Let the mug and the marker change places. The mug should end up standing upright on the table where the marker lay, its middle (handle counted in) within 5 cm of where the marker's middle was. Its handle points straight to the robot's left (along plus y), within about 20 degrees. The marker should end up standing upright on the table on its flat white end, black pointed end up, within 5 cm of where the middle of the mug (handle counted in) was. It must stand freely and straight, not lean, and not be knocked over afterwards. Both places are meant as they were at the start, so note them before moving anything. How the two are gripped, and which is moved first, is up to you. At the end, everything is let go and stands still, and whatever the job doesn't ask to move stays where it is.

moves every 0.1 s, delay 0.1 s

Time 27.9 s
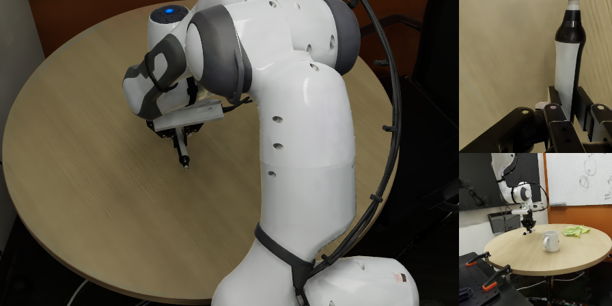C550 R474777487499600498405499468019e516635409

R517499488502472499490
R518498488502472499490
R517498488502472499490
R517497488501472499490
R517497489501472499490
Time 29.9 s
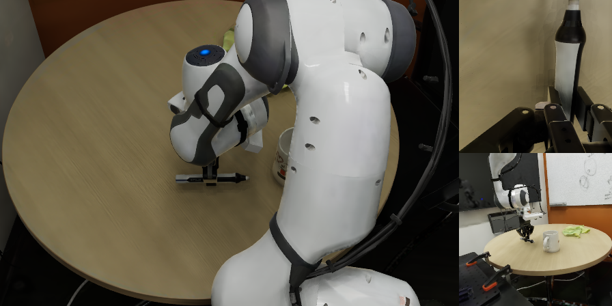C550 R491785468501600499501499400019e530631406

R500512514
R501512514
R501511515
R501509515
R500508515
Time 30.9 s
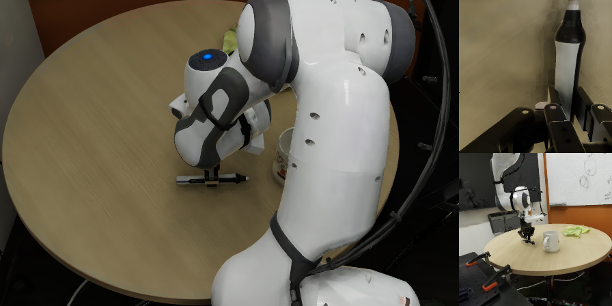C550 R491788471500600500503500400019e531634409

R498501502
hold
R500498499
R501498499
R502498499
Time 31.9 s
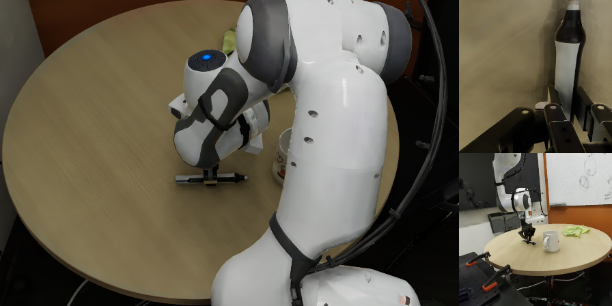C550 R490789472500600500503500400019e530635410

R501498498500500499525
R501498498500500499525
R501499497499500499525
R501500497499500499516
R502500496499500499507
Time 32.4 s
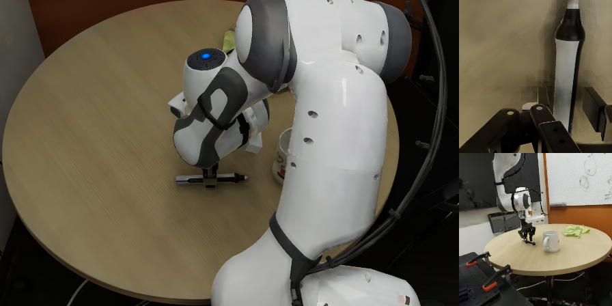C550 R490788472500600501503501400044e530635410

R502500496
R502500497
R501500498
hold
hold
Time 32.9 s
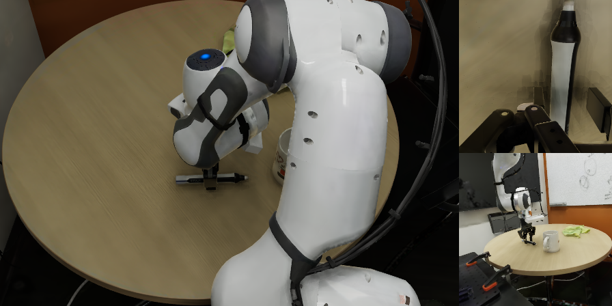C550 R491788472500600500503500400044e530634409

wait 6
R500486500
R500472500500501501500
R504453500500509501511
R507439499500515501511
R521433500500520501521
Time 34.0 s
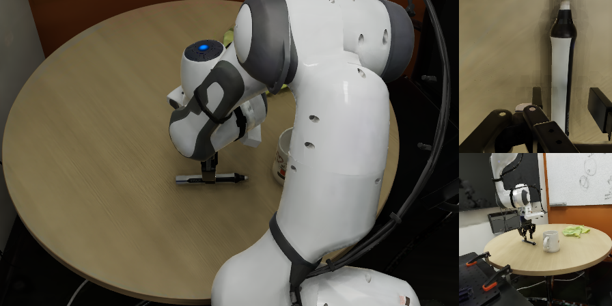C550 R491779473501600500496500400055e530629404

R531433500500523501512
R543442500500525501523
R551451501500525501513
R550462502499523501520
R546471502499521502510
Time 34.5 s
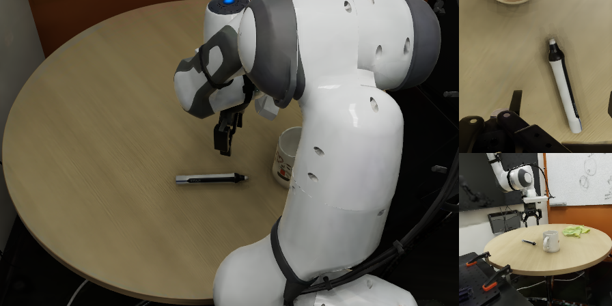C550 R506757475502600500466501406080e531618389

R534479502500516502508
R533482503500515502500
R534481504500516502500
R527485504500513502500
R529483506500513502500
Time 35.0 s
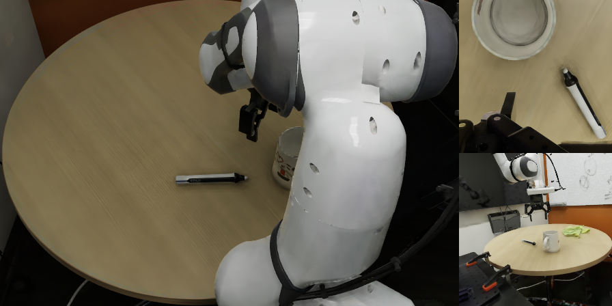C550 R520750476502600500447501415087e533614382

R530482507500514502500
R522486506500510502500
R523486508500510502500
R521487509500510502500
R518488509499509502500
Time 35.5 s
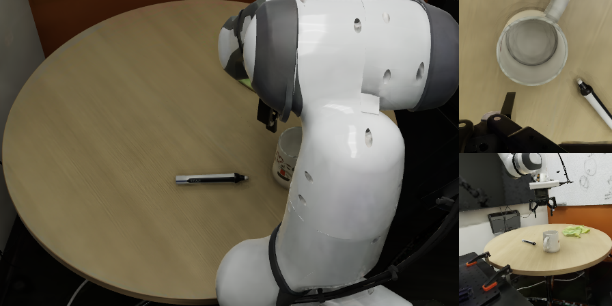C550 R530745477502600500436502423087e533613379

R518489509499508502500
R515490509500507502500
R514491509500506502500
R512493508500505503500
R510494508500505503500
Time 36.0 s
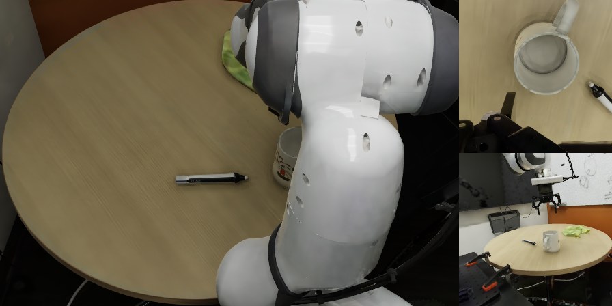C550 R536741477502600500429502429087e533612377

R509494508500505503500
R509494508500504502500
R509494508500504502500
R508495508500503502500
R506496507500502502500
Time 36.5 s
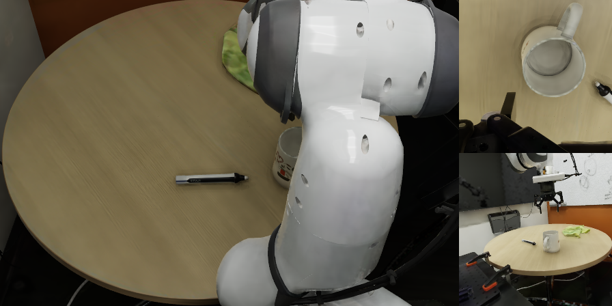C550 R539740478502600500426502433087e534612377

R504498507499502503500
R502498506
R502499507
R502499507
R502500507
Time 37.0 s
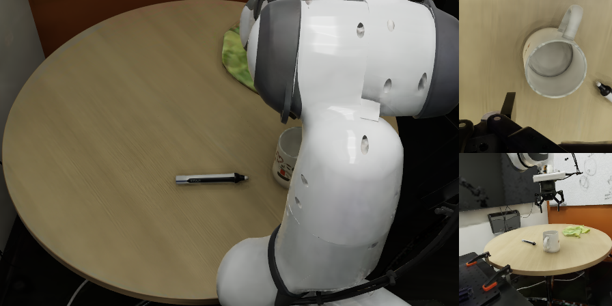C550 R539739478502600500425501434087e534612377

R501501507
R499502506
R498503504
R498503503
R499503501
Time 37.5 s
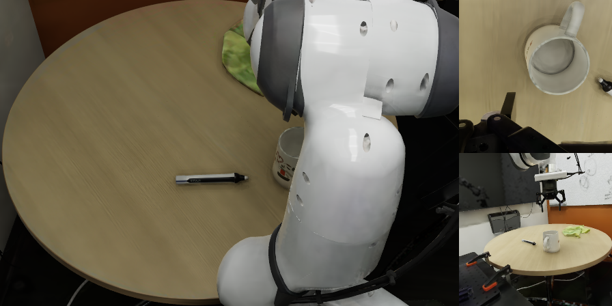C550 R540739480500600499424500435087e535612377

hold
hold
hold
hold
hold
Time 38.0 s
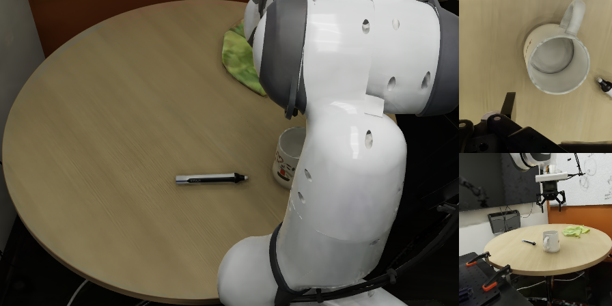C550 R540739480499600499425499434087e535613378

R493510495500502500483
R485520491499505501483
R478532487499508502468
R473540485499510502478
R474543486500511502473
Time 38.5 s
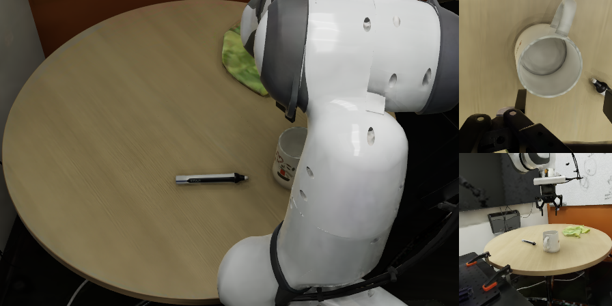C550 R535745477497600497423496437063e536614381

R475542487500511501481
R480540490500510501491
R485537492500510501500
R492527495501508500500
R496525497501506499500
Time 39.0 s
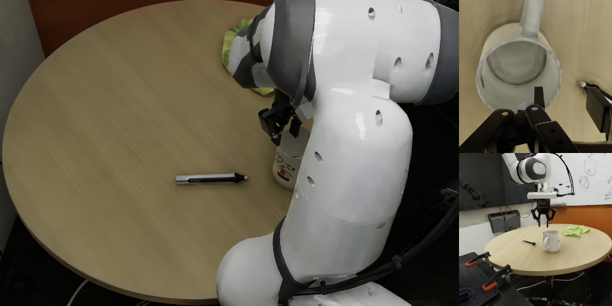C550 R528759473493600495417491444043e538617387

R498523498501505498500
R499519498502504498500
R499518499502503497500
R500517499502502497500
R501516499502502497500
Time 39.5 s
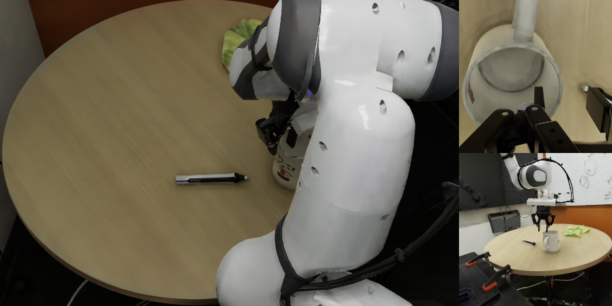C550 R527765473491599495416490447043e539620391

R501513499502502497500
R502513499502502496500
R502513499502501496500
R501512499501501496500
R500511499501501497500
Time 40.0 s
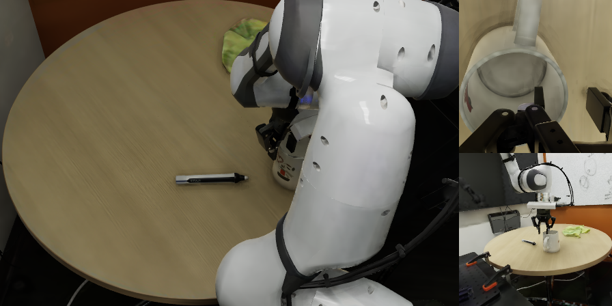C550 R527768473492599495416490447043e540621393

R501510500502502497500
R501508501502502497500
R501506501502502497500
R501505501502502497500
R501504501502502497500
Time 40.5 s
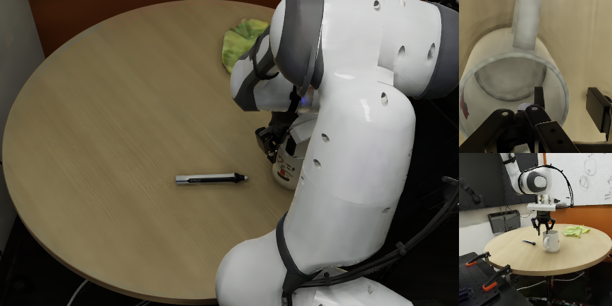C550 R527770473491599495416490447043e540622394

R501504501502501496500
R500504499501501497500
R500503498
R500501497
R502500498
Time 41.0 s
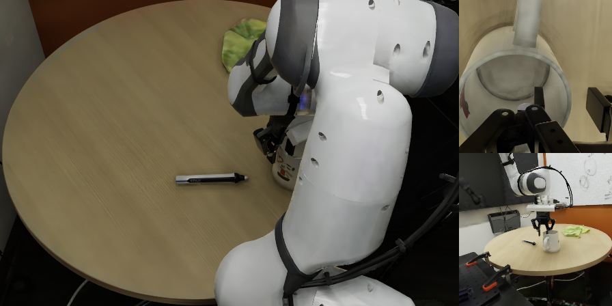C550 R527771473494600496415493448043e539622395

R502499498
R501499499
hold
hold
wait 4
R500498499500500500460
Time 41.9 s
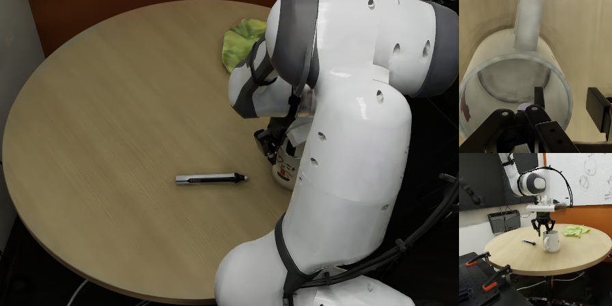C550 R527771473494600496415493448043e539622395

R500498499500500500460
R500498499500500500460
R500498499500500500470
R500499499500500500480
R500499499500500500491
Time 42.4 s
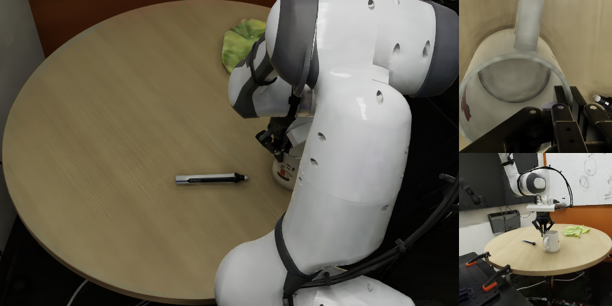C550 R528771473494600496415493448006e539622394

R500499500500500500494
R500499500500500500494
R500499500500500500494
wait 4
R500490500500503500494
R500481500500506500494
R496468502500513500494
R493458504500520501494
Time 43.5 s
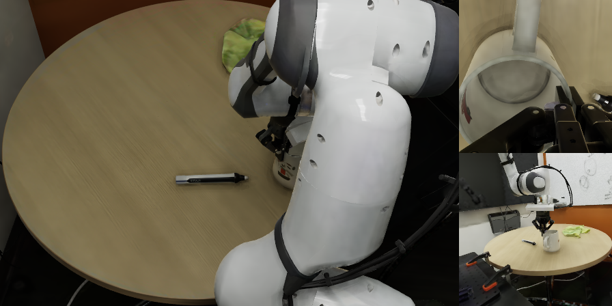C550 R527769473494600497413494452006e538621392

R483458508499524501494
R474462512499526500494
R464474516499527500494
R458485520499527501494
R456492524498527502494
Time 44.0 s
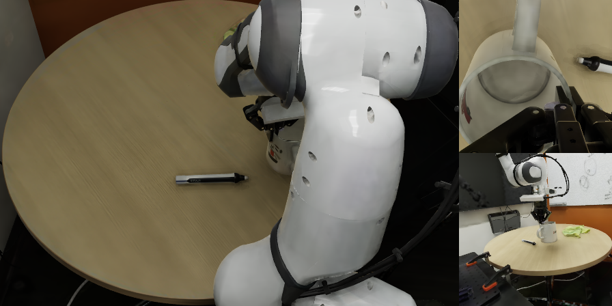C550 R519757477495600500402495482006e533617387

R458497527498527502494
R460500530498528502494
R460503532498528502494
R460504533498528502494
R460505533497528501494
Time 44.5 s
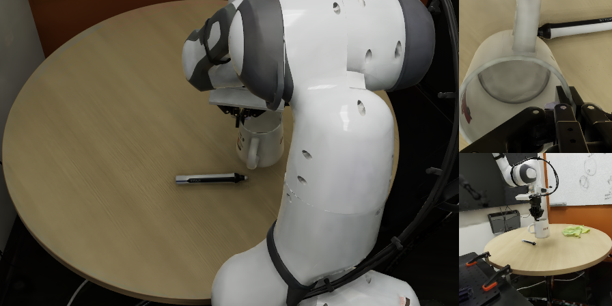C550 R503755484494600503402493516006e528619390

R460505533497527501494
R460505534497527500494
R461506534497527500494
R462506534497527500494
R462507533498527499494
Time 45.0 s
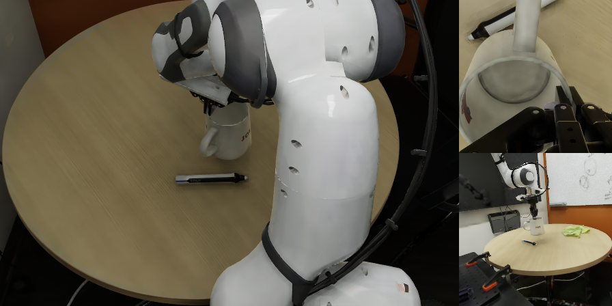C550 R487754492493600505413491549006e522623396

R462508533498527499494
R462509533497527499494
R462510533497527499494
R466516531497525498494
R470523529497524498494
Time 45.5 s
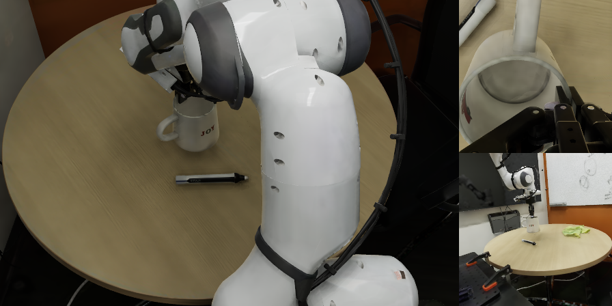C550 R472754501494600507435491576006e514628401

R481522523498517498494
R488527519498515498494
R493528515498514498494
R496525513498511498494
R496524512498510499494
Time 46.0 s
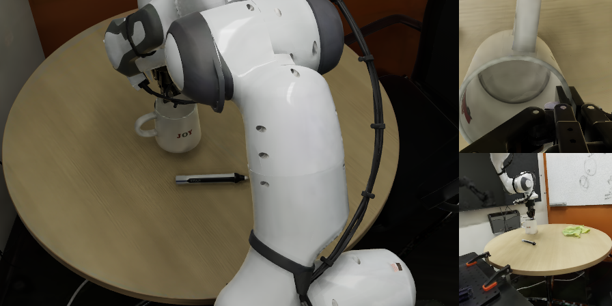C550 R467760504496600506452492587006e509634406

R497523511499508499494
R497522510499508499494
R497518510500506499494
R496517510500504499494
R496517509
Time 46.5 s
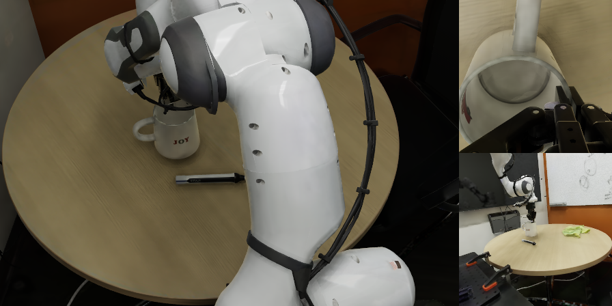C550 R467765505497600506459493591006e507637408

R497518509
R498518509
R498517509
R498514509
R497512509
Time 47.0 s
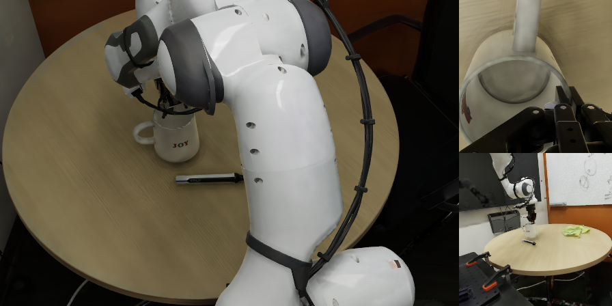C550 R467768505497600506460493591006e506639409

R497510509
R497509508
R497509508
R498509508
R498509507
R498507505
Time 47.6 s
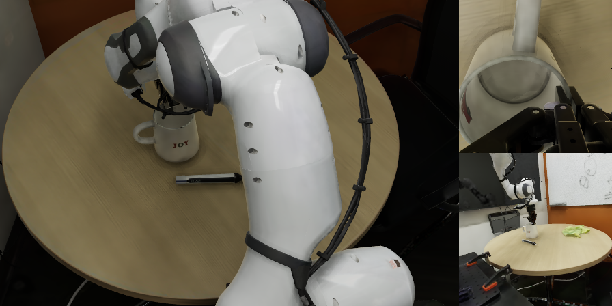C550 R466769507498600506460493591006e506640410

R498504502
hold
hold
R501499497
R501499497
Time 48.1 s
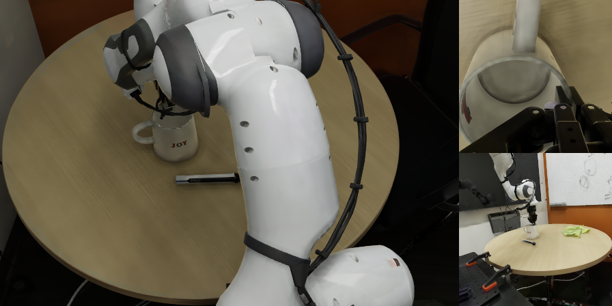C550 R466771508497600507461493592006e505642411

R501499497
R501499497
R501499497
R501499497
R501499497
R501499497
R501499497499499500534
R501499497499499500534
R501499498500499500532
R501500499500499501522
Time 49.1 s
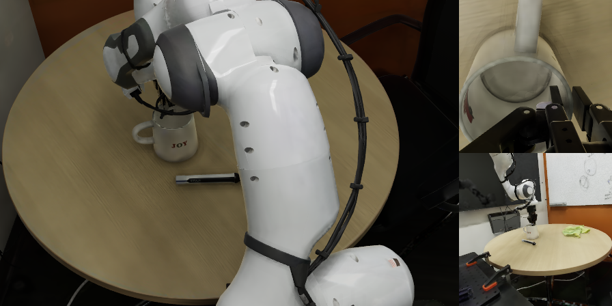C550 R466770507498600506461494592027e505642411

R501501499500499501512
R501502499
R501502499
R501502499
R501502499
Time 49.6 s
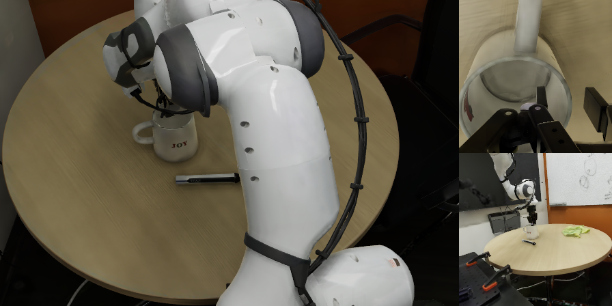C550 R466770507497600506460494591039e505641411

hold
hold
hold
hold
hold
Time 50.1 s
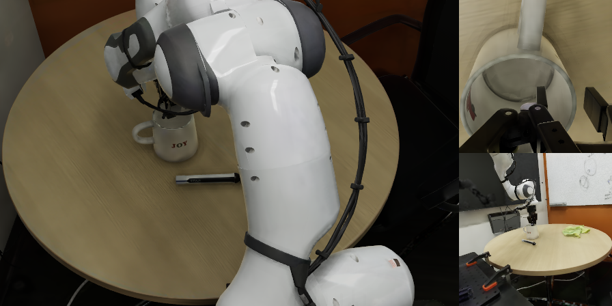C550 R466770507497600505460494592039e505641411

hold
hold
hold
R500488500
R500476500
